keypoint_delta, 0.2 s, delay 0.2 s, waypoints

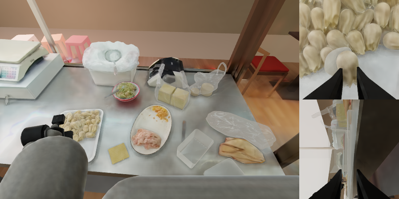R 346 675 160, -41 0 91, 0 100 -1, 20. L -374 618 338, -10 90 42, 97 0 23, 19. Base. Camera 681, 0 71 71, 100 0 0

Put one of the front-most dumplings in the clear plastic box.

R499500500502495501502504501 L524479504492502495501501497 B500500500
